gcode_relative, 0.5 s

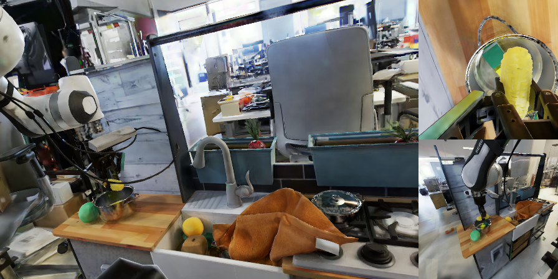R 702 256 104, 3 -1 -100, -98 20 -3, 31. Camera 178 -372 424, 85 42 -30, 38 -90 -19

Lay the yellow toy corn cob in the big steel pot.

G91 G1 X0.9 Y1.1 Z-0.9 A-0.1 B-0.1 C0.0 S0.2
